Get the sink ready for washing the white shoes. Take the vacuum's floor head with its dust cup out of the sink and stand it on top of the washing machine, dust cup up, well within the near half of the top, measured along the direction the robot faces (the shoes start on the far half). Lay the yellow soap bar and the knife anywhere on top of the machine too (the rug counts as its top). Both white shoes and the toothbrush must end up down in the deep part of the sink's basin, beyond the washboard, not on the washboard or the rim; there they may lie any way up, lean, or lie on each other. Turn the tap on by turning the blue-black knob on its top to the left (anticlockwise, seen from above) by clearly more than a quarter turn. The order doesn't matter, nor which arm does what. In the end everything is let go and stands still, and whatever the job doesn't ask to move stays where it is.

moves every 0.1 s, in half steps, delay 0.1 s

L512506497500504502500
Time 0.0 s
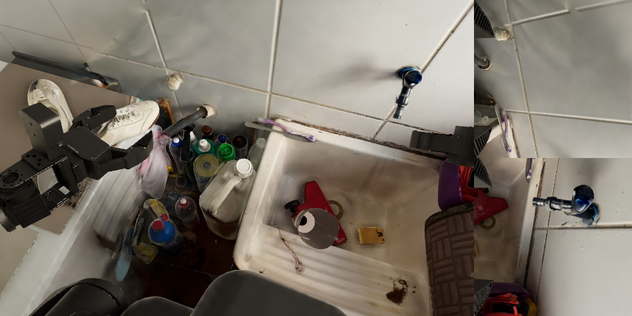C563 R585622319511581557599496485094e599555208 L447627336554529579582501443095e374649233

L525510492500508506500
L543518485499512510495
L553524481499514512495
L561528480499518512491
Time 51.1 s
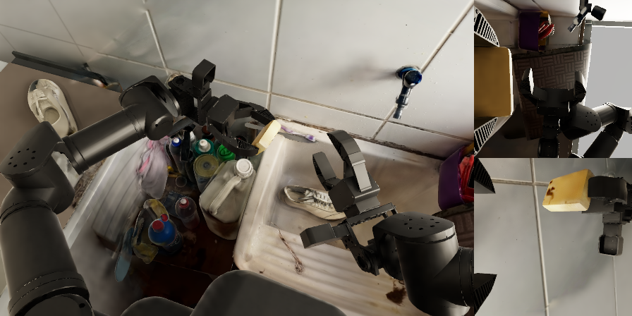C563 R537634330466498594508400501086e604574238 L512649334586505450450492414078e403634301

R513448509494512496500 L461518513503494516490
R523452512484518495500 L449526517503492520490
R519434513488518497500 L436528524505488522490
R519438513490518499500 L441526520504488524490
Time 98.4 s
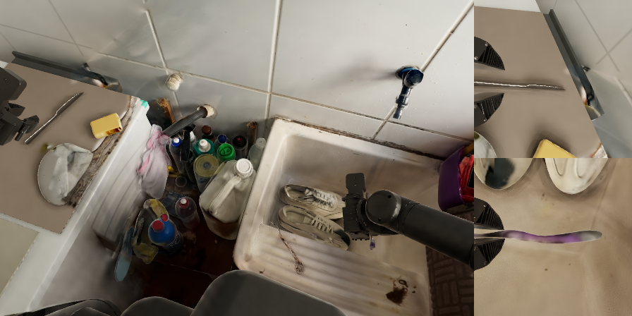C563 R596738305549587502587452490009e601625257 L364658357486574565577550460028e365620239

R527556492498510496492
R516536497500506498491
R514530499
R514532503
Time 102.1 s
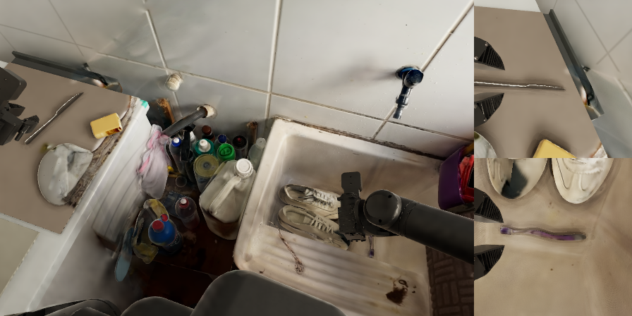C563 R588727303547588503588453493026e603618256 L364658357486574565577550460028e365620239

R446402500504486506500e502422498
R450400499504486504500
R450402499502486504500
R450408499502488504500
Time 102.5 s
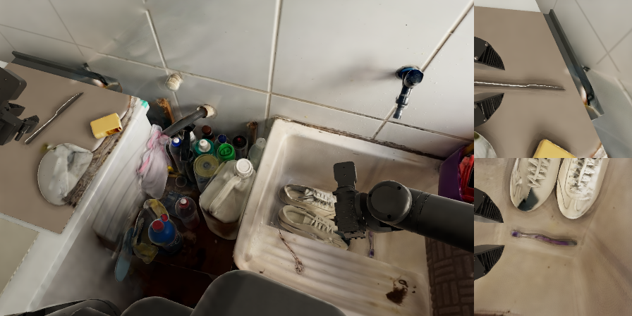C563 R577707302543590509590457500026e604604255 L364658357486574565577550460028e365620239

R454410503504488504500e484424497
R466436500504490504500e482430499
R482456503504492500500
R494484498
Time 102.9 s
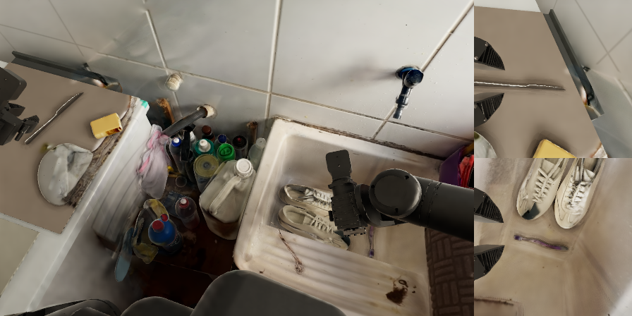C563 R569692302539591513591460506026e602593254 L364658357486574565577550460028e365620239

R498494498
hold
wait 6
L501508510496500498500
L501514522492500495500
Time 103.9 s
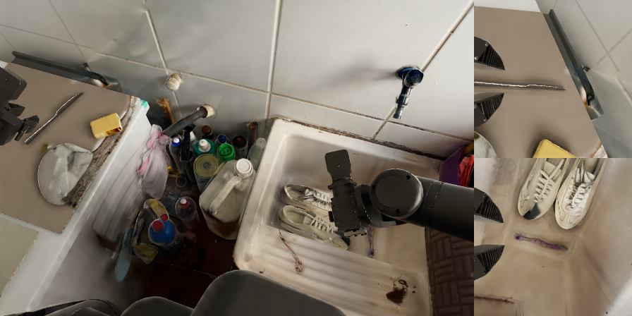C563 R569691302539591514591460507026e602591254 L364658357486574565577550460028e365619240

L500528534487500491500
L499536542483500489500
L499542550481498489500
L498544554481498489500
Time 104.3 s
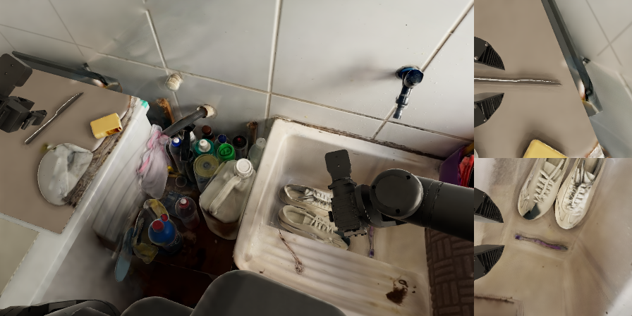C563 R569691302539591514591459507026e602591254 L365662365491581558580541455028e366617251

L498544554481498487500
L495544552481498489500
L493544548481498491500
L495546544483498491500
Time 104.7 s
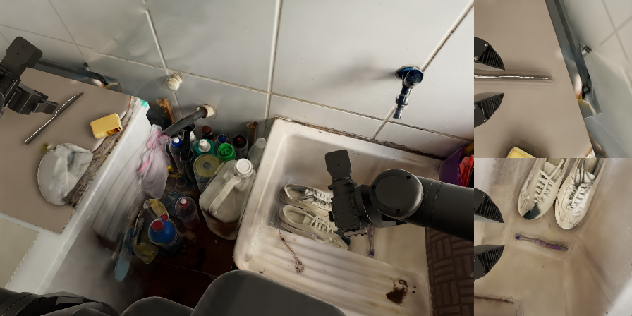C563 R569691302539591514591459507026e602591254 L366670376499588547583527450028e370614267

L493548540486498493500
L494552534488498493500
L495552522492498495500
L491550513
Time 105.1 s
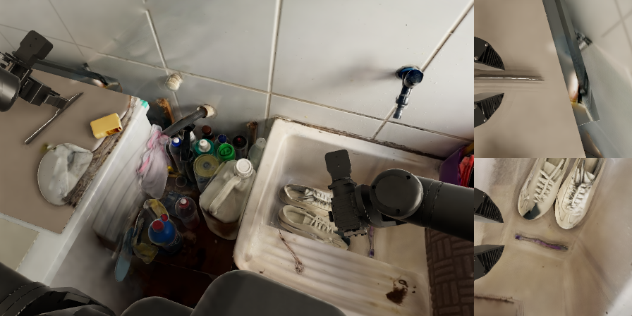C563 R569691302539591514591459507026e602591254 L367679384504592539584518448028e377613280

L492538505
L496528502
L498514500
L500508496
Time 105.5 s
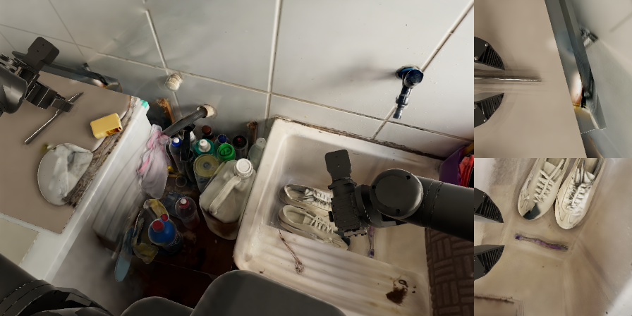C563 R569691302539591514591459507026e602591254 L366685386504592538584517449028e379614283

L507504492
L513502489
L517500487
L519498487
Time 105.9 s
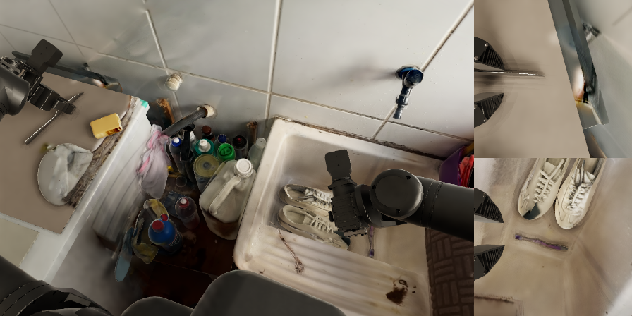C563 R569691302539591514591459507026e602591254 L368686385504593538584517449028e378614282

L512474473
L503448460
L495420452
L496408446
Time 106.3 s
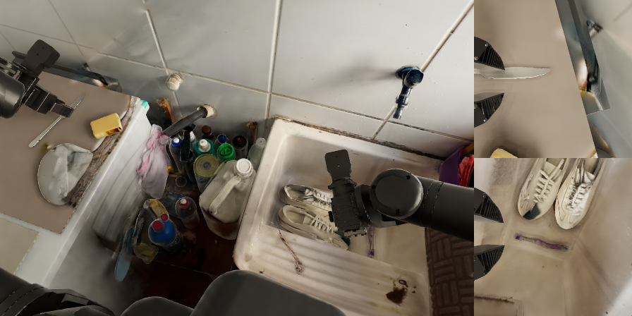C563 R569691302539591514591459507026e602591254 L370680378504593537584517449028e374613276

L494406445
L493410447
L496436464
L497458478
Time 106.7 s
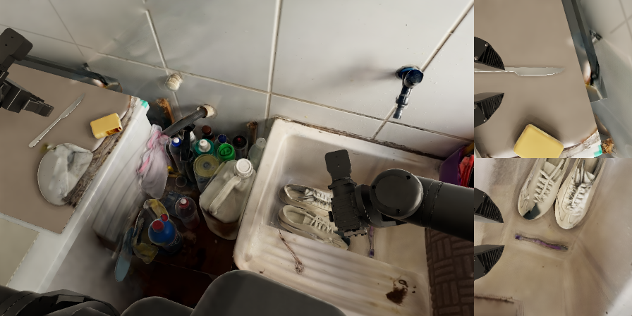C563 R569691302539591514591459507026e602591254 L368662367504593537584517449028e370613267

L499482488
L498494498
hold
hold
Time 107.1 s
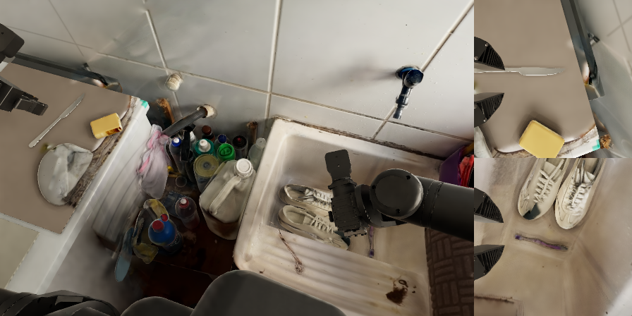C563 R569691302539591514591459507026e602591254 L368659365504592538584517449028e369613265

hold
hold
hold
hold
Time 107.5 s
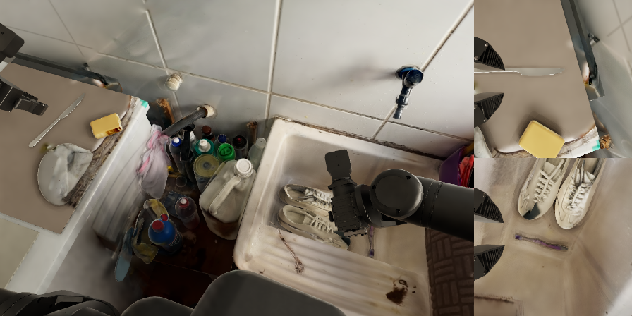C563 R569691302539591514591459507026e602591254 L368659365504592538584517449028e369613265

hold
hold
hold
hold
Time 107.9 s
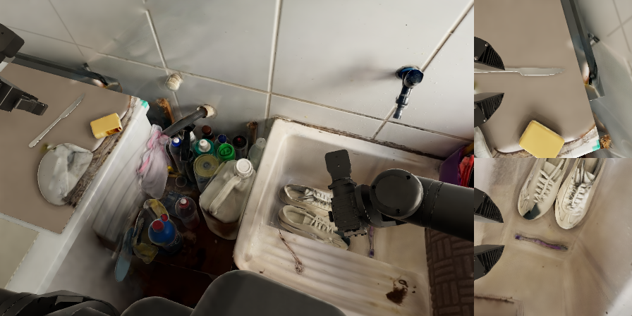C563 R569691302539591514591459507026e602591254 L368659365504592538584517449028e369613265

hold
hold
hold
hold
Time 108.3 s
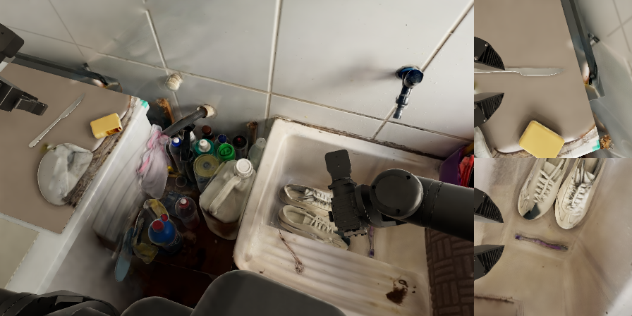C563 R569691302539591514591459507026e602591254 L368659365504592538584517449028e369613265

done
